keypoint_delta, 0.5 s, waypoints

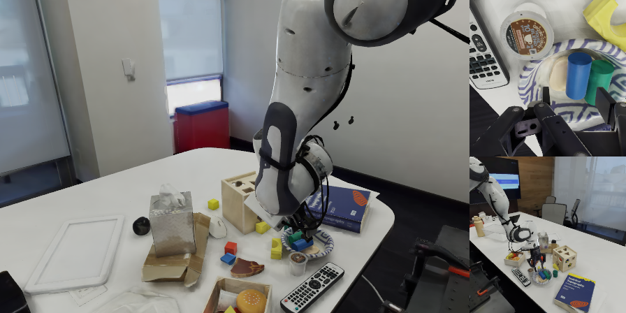R 175 522 742, 31 93 19, -48 -2 88, 51. Camera 599, -1 36 93, 100 2 0

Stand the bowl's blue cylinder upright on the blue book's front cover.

R502513505507497496498501502
